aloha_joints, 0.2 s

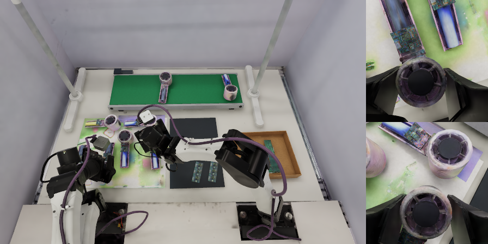R joints 63 120 76 6 28 14, 300 135 43, 73 40 -55, 54 -84 10, 59. L joints 19 28 20 -47 26 28, 154 301 50, 61 -25 -75, -31 -95 6, 59. Camera -113 9 851, 52 0 -86, 2 -100 2
[0.334, 0.497, 0.349, -0.829, 0.446, 0.493, 0.68, 1.098, 2.098, 1.322, 0.111, 0.491, 0.244, 0.68]

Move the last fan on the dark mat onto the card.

[0.342, 0.503, 0.318, -0.799, 0.448, 0.500, 0.21, 1.100, 2.114, 1.311, 0.138, 0.491, 0.246, 0.21]
